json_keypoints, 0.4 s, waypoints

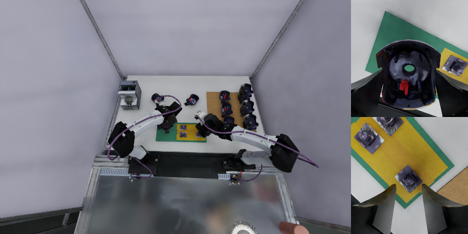R 191 -69 87, 44 49 -75, 74 -68 -2, 41. L 227 165 100, 42 20 -88, 44 -90 0, 75. Camera -182 57 966, 47 5 -88, 4 -100 -3
{"right": {"points": [138.8, -128.4, 177.0, 168.8, -48.6, 87.2, 213.7, -89.9, 86.2]}, "left": {"points": [175.8, 140.3, 205.6, 247.6, 122.1, 99.8, 205.6, 207.7, 99.5]}}

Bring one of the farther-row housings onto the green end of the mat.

{"right": {"points": [134.3, -128.3, 171.5, 167.3, -48.5, 82.8, 210.8, -90.3, 82.0]}, "left": {"points": [156.7, 149.4, 154.6, 233.3, 140.0, 53.6, 191.0, 212.5, 49.7]}}
